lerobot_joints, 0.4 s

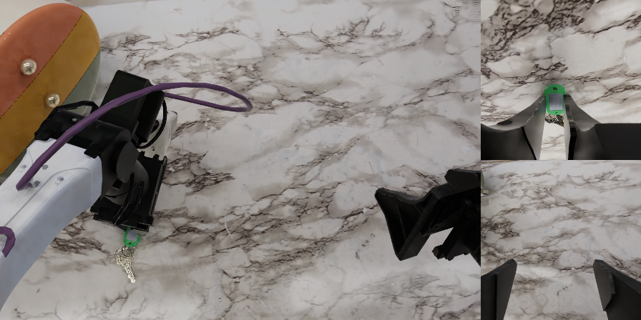R joints 14 56 31 9 -4 13, 327 -205 192, 92 29 -27, 23 -94 -23, 89. L joints -25 126 95 -52 0 -6, 374 135 15, 12 -4 -99, -31 -95 0, 20. Camera 142 0 754, 38 -2 -92, -10 -99 -2
{"right_j1.pos": 13.6, "right_j2.pos": 55.9, "right_j3.pos": 31.4, "right_j4.pos": 9.3, "right_j5.pos": -4.2, "right_j6.pos": 12.8, "right_grip.pos": 100, "left_j1.pos": -25.1, "left_j2.pos": 125.8, "left_j3.pos": 94.7, "left_j4.pos": -51.7, "left_j5.pos": 0.1, "left_j6.pos": -6.3, "left_grip.pos": 23}

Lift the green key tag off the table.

{"right_j1.pos": 13.6, "right_j2.pos": 55.9, "right_j3.pos": 31.4, "right_j4.pos": 9.3, "right_j5.pos": -4.2, "right_j6.pos": 12.8, "right_grip.pos": 100, "left_j1.pos": -27.2, "left_j2.pos": 117.6, "left_j3.pos": 89.5, "left_j4.pos": -48.7, "left_j5.pos": -1.6, "left_j6.pos": -2.7, "left_grip.pos": 0}
